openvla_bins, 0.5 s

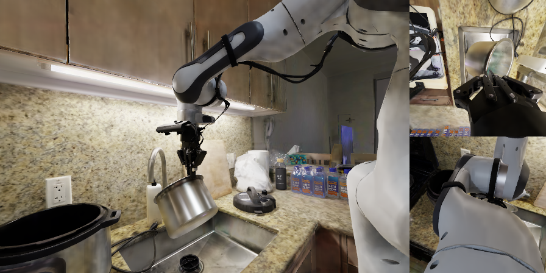R -46 130 571, 4 100 -2, -72 4 69, 7. Camera 541, -3 -100 1

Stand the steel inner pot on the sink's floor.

148 163 152 128 129 128 1
